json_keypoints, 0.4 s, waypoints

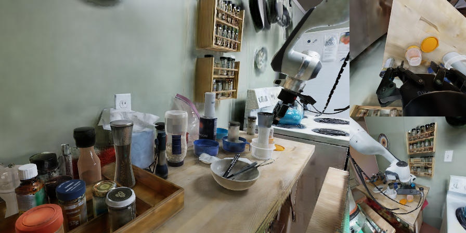R 391 -278 107, 33 15 -93, -41 91 0, 84. Camera 94 733 317, 68 -71 -19, -72 -69 1
{"arm": {"points": [351.0, -296.2, 219.2, 412.1, -325.3, 107.3, 369.0, -230.8, 107.4]}}

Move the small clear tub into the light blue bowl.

{"arm": {"points": [363.2, -287.3, 179.2, 421.9, -320.9, 67.2, 384.9, -223.6, 67.0]}}
